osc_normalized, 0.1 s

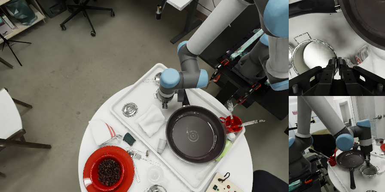R 448 -199 102, -6 -5 -100, 73 68 -8, 7. Camera 795 44 1017, -28 -33 -90, -74 67 -1

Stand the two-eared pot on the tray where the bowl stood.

[0.019, -0.024, 0.036, 0.000, 0.002, -0.007, 1.00]
